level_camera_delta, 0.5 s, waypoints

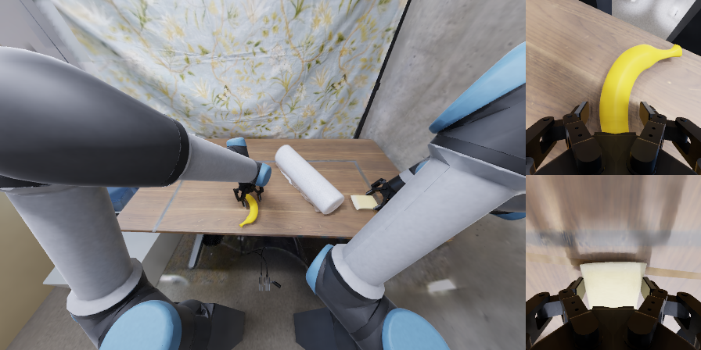R 506 604 402, -42 91 2, -3 1 -100, 69. L -64 603 405, 18 90 -39, -90 0 -43, 65. Camera 630, -1 72 69, 100 2 0

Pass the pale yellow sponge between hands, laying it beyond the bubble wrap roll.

R499506498500500500460 L500501500500500500501
